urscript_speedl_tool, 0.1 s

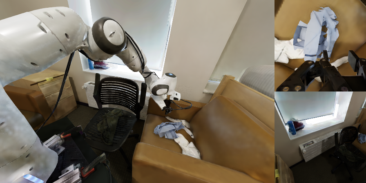R 272 504 589, 15 98 13, -39 -7 92, 42. Camera 458, 4 48 87, 100 -7 0

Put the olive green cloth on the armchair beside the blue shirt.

speedl(in_tool([0.116, 0.056, -0.007, 0.06, 0.10, -0.35]), a=5)
rq_move(134)
